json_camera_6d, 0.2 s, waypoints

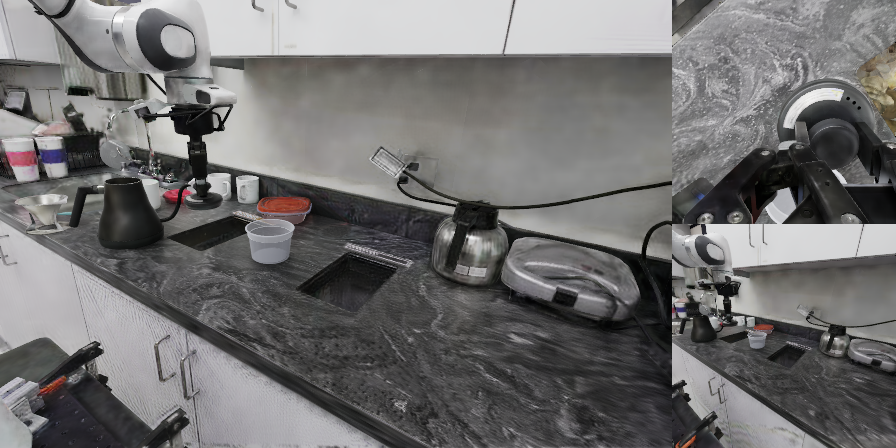R -291 -79 720, -5 92 38, -38 -37 85, 38. Camera 379, 6 -93 -35
{"arm": {"position": [-0.291, -0.079, 0.720], "rotation": [-0.924, 0.107, -0.366, -0.379, -0.372, 0.847], "gripper": 0.038}}

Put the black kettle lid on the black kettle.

{"arm": {"position": [-0.371, -0.128, 0.785], "rotation": [-0.939, 0.070, -0.335, -0.338, -0.349, 0.874], "gripper": 0.000}}
